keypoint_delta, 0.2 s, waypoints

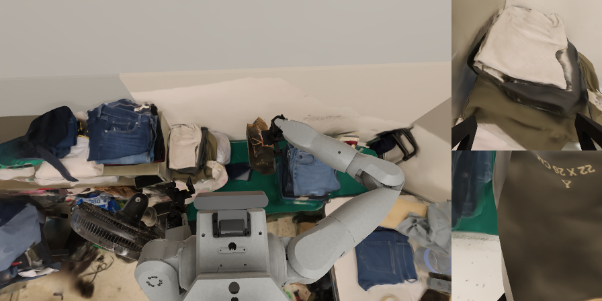R 199 1200 481, -7 100 1, -98 -7 -18, 3. L -245 1250 295, -1 39 92, 95 -29 14, 89. Camera 1490, -2 94 34, 100 2 0

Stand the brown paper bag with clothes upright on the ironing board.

R502570492492500495500500497 L500498502
